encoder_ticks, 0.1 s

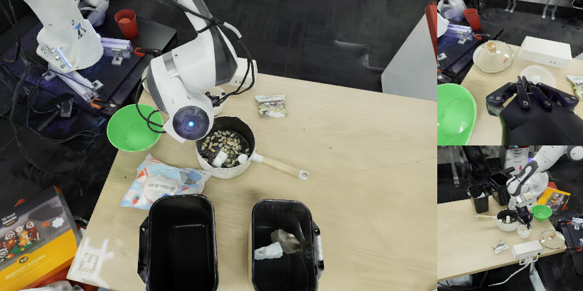R joints -11 33 -6 -118 35 111 19, 447 -14 64, -34 61 -72, 87 49 0, 9. Camera 728 -449 765, -20 41 -89, 90 43 0
1925,2418,1982,705,2446,3306,2260,9

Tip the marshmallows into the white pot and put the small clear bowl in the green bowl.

1928,2412,1980,700,2443,3307,2263,0
